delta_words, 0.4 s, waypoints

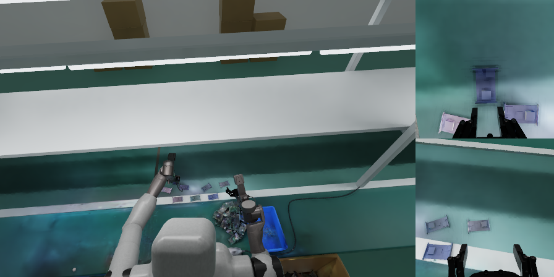R 125 1072 602, -19 57 80, 97 0 23, 70. L -253 1159 703, 0 96 29, 100 0 0, 29. Camera 1201, -2 73 68, 100 3 0

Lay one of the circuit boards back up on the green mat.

L left 4 down 16 away 15 tipaway 0 close 1
